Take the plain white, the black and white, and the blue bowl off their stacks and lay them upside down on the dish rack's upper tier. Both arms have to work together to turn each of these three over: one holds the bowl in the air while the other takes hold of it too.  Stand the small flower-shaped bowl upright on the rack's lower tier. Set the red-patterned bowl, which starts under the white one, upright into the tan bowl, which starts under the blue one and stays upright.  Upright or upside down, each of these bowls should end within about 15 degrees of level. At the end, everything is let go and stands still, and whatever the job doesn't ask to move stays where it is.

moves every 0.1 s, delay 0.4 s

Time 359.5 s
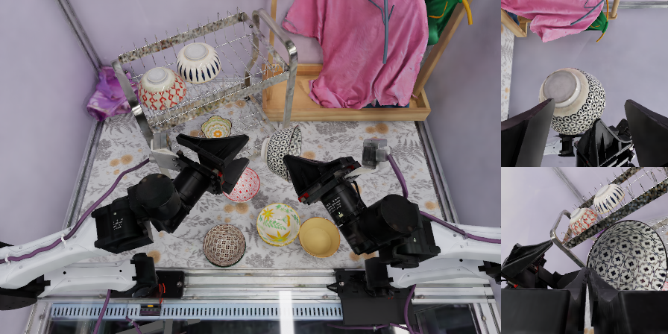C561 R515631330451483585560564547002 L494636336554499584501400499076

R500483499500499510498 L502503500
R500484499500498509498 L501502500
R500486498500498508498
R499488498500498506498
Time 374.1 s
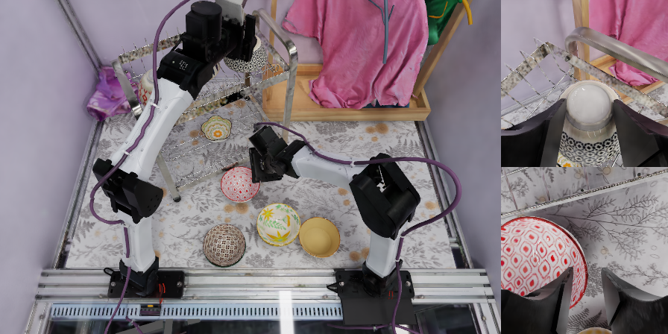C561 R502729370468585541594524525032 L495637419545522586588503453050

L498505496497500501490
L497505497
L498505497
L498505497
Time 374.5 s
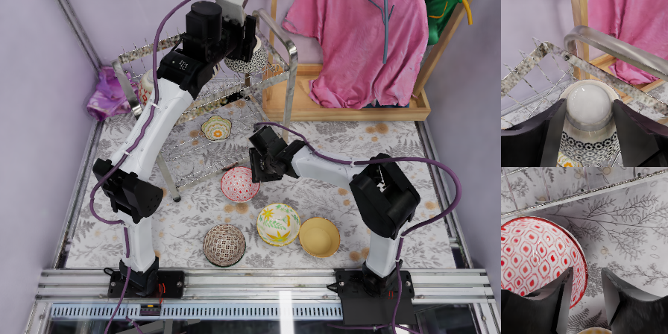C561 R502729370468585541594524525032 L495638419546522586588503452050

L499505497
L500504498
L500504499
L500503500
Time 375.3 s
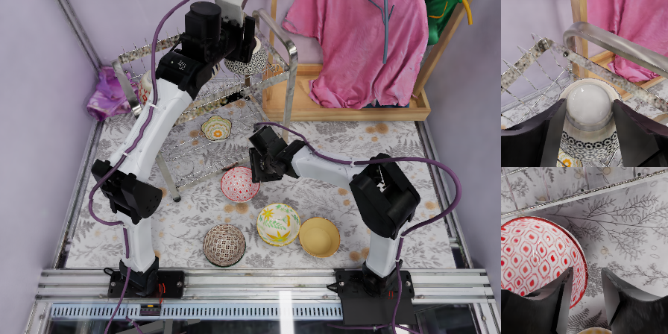C561 R502729370468585541594524525032 L494638418546524586588502452050

L500502501
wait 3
L500502501
R500500500500500500467 L500502501500500500514
R500499500500500500467 L500501501500500500514
R500500500500500500479 L500501500500500501513
R502501500 L501498502
R502501500 L499491501
R502501500 L498485500
R503496498 L496476497502498498500
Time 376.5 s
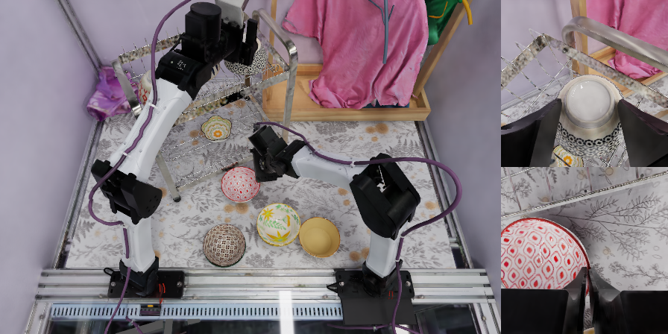C561 R501729370467585541594525525003 L494639417546526585587503451062

R504492497 L496466496504498497500
R505483494 L488450480507492495508
R507474491 L481433465512487493508
R510456486500500500497 L470432446514481494510
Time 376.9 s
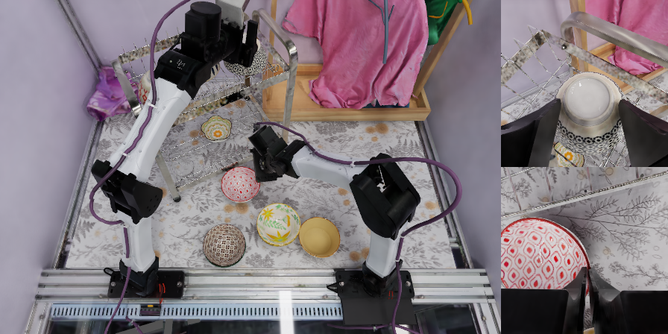C561 R501729370467585541594525525003 L494640416546529584587504451063

R510441484500500503497 L461426429517476493505
R516420482501496510497 L450429420519474492508
R521405482503493517497 L445434422522472490505
R539411473502486518497 L445448432521473488506
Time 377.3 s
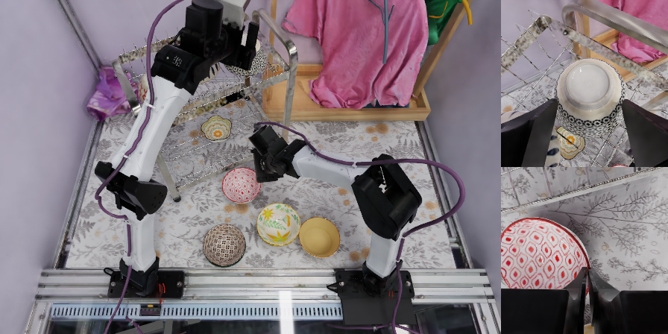C561 R503728368469586540594523524003 L492639411541537584589506454071

R554425466501481515497 L448459441521474486500
R565452456501477509497 L457462455521477483500
R569477444500473504497 L461463463521480480500
R567501439500472499497 L469459475521483478500
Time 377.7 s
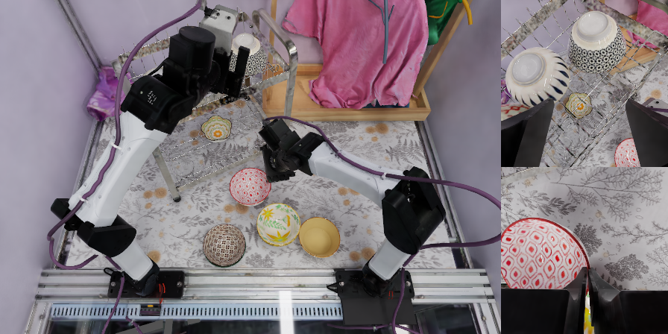C561 R510712361466586537593526527003 L481632384525535590594515468079

R562511441501471497497 L475459482520486478500
R547518451502473497497 L484459492518489479500
R536523459502475496497 L492462499515492480500
R521523470502479498497 L496463503513493481500
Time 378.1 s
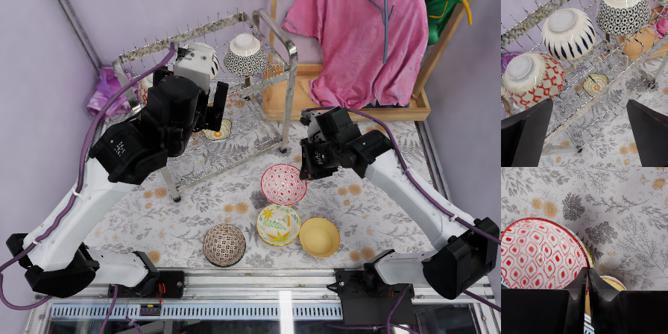C561 R532696351455582534586531540003 L469633366512528595597519482081

R513520478501483499497 L499465503512494482500
R503510487501488502497 L499465503512495482500
R498503494501492504497 L500465503512495482500
R493499498501495506497 L501466503512497483500
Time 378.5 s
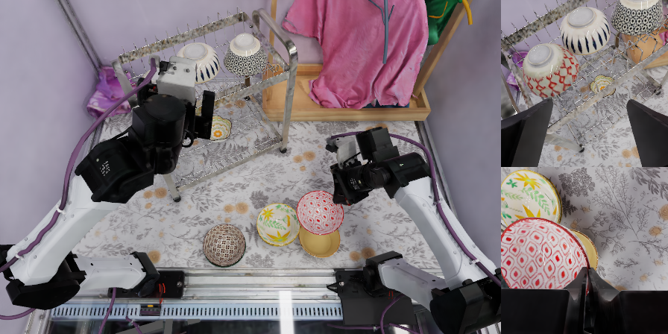C561 R551702338457586526580523556003 L464632362507522597598517489081

R492498498501497506497 L501469502511498485500
R492499497500498506497 L501473501509499488500
R492498497500498506497 L501478500507500491500
R493498498500498506497 L502485500505501494500
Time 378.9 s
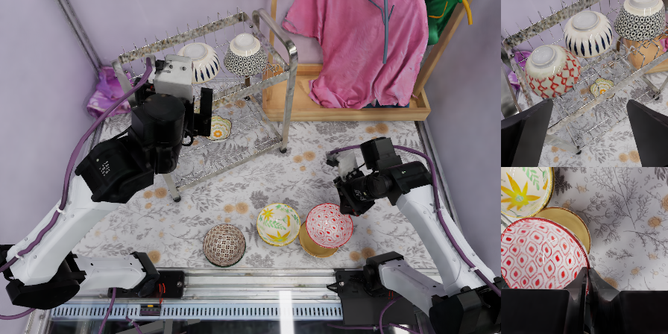C561 R555706334458588522574519565003 L464630362505519598599513493081

R494498500500499505497 L503492501503501497500
R496499501500500503497 L503498501
R497499501 L503502501
R499499502 L502504501
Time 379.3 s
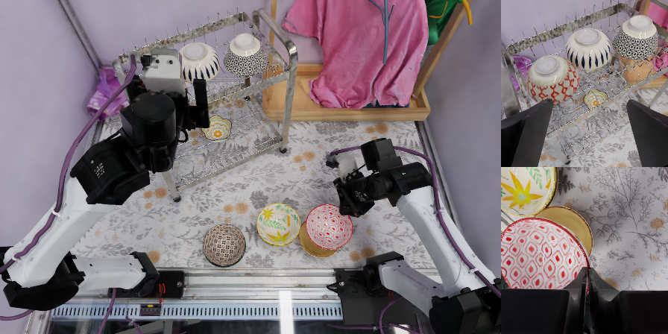C561 R554706333456587521572520566003 L463624362504512599600504496081

L502505501498501503500
L502505501498501503500
L502505501
L502505501
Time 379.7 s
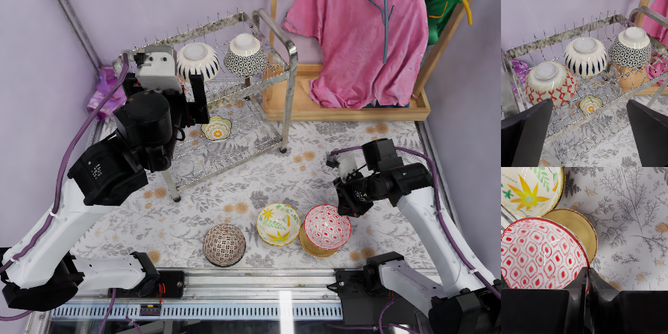C561 R553705333453586521571523566003 L464622362505509600600500495081

L501505501
L501504500
L500503500
hold
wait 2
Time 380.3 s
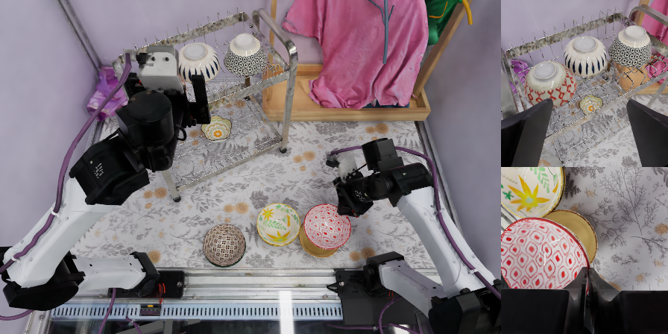C561 R553705333453586521571523567003 L464622363505510599600501495081

hold
hold
hold
hold
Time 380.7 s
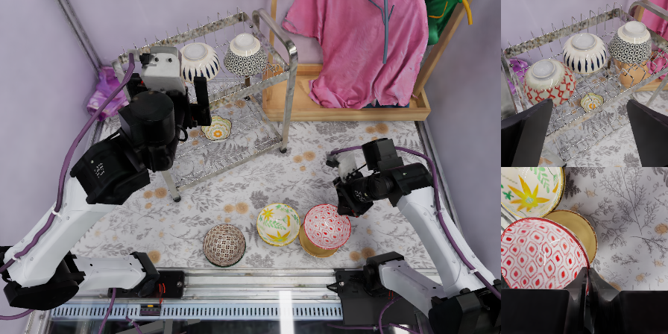C561 R553705333453586521571523567003 L464623363506511599600502494081

R498513501499500501497
R496526501498500502497
R495538500497500502497
R494544499497499503497
R494535501499499503497
R494527504501499504497
R494519504502499503497
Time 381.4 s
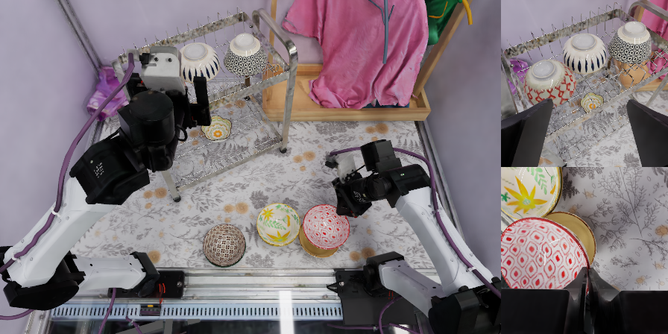C561 R553709333453586520572524566003 L464623363506511599600503494081

R495517503502499503497
R496513501
R497509500
R498506499
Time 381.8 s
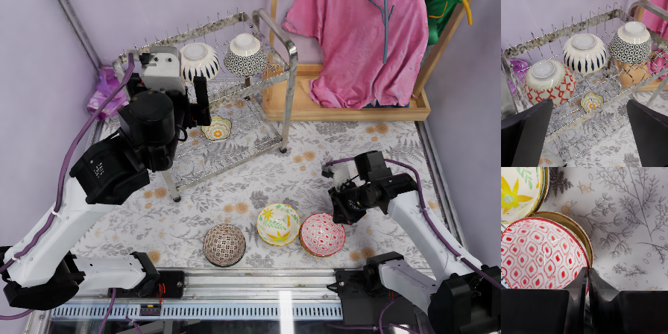C561 R553720333453586518572526565003 L464623363506511599600503494081

R498505499
R498505498500499501523
R499505498500499501523
R499504498500499500520
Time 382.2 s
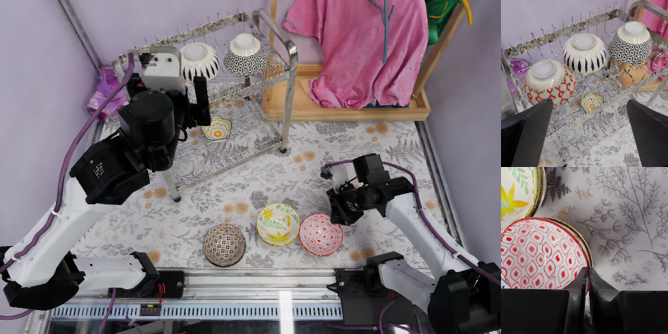C561 R552723334451585519572526565003 L464623363506511599600503494081

R501503496
R502493498
R503484499
R508465502
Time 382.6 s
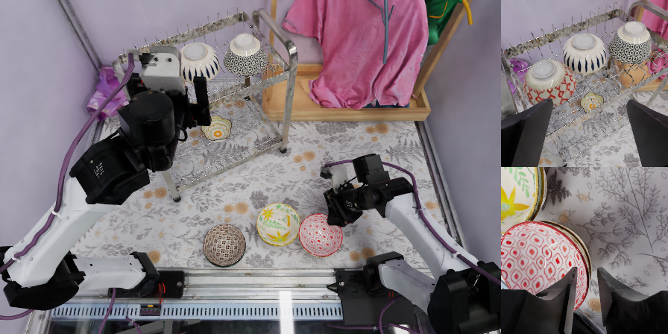C561 R551723334450584520571527565024 L464623363506511599600503494081

R513447506
R527437510500499499510
R540440506497498498510
R544452498494496498517
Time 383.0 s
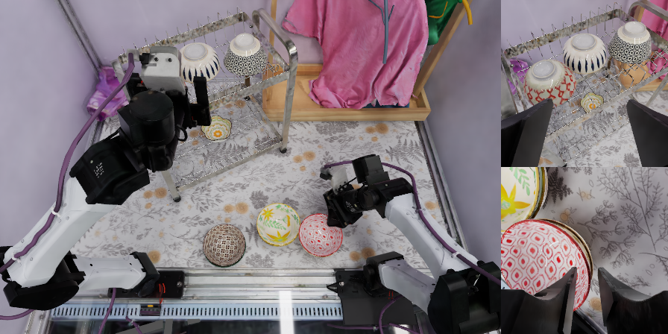C561 R551723333450585519571527565025 L464623363506511599600503494081

R541460491494494499511
R529471486495492500517
R521474485497492501511
R510482487498493501507
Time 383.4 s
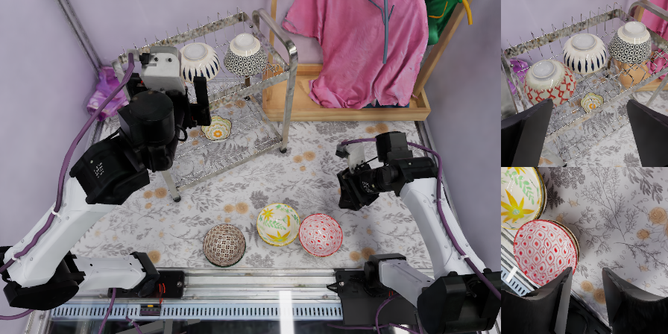C561 R560704341451584526574524563036 L464623363506511599600503494081

R504488489498494501500
R499492490498495501500
R499493493498497501500
R499493495
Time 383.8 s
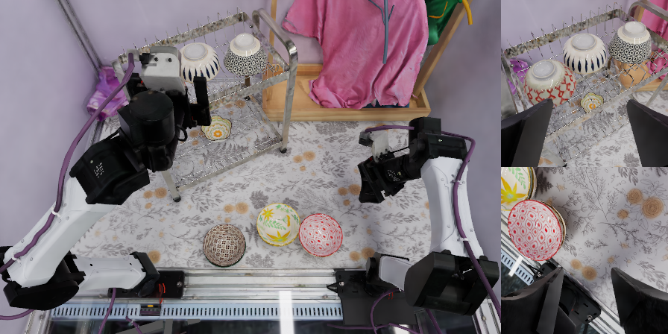C561 R570696341452585522574525563054 L464623363506511599600503494081

R500493496
R500493497
R500496497
R500498498
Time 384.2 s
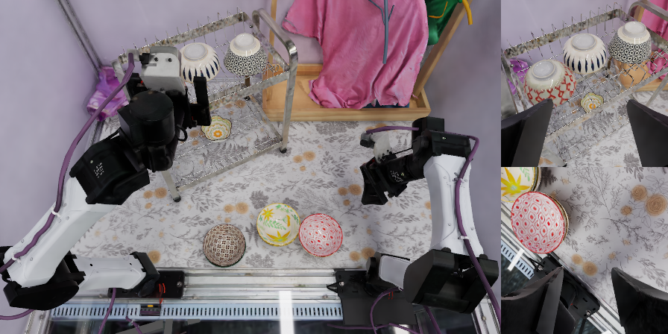C561 R570696339451585519571527565054 L464623363506511599600503494081

hold
hold
hold
hold
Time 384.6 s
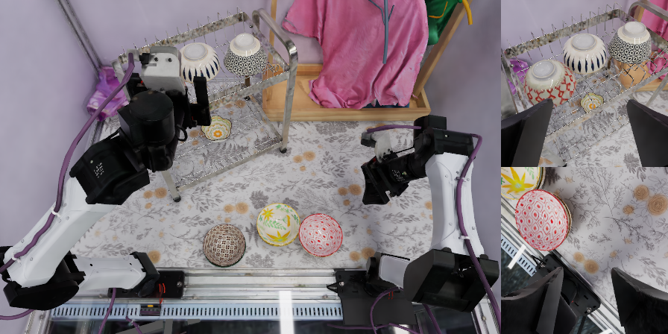C561 R570694339450585518570527566054 L464623363506511599600502494081

hold
hold
hold
hold
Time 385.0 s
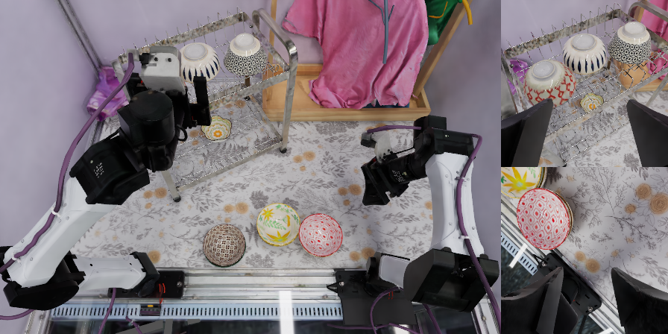C561 R570694338450585518570528566054 L464623363506511599600502494081

hold
hold
hold
hold
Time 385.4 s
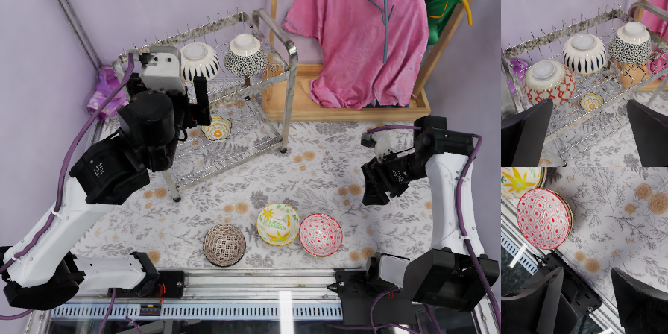C561 R570694338450585518570528566054 L464623363506511599600502494081

hold
hold
hold
hold
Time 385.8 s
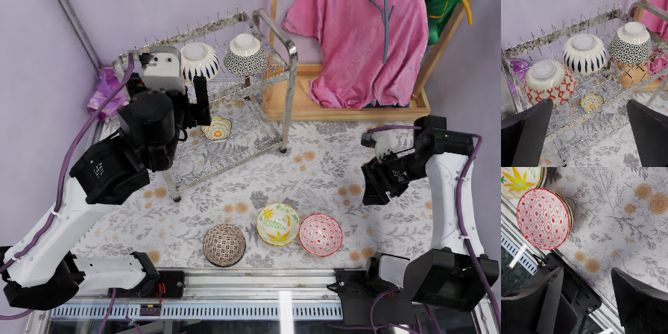C561 R570694338450585518570528566054 L464623363506511599600502494081

done
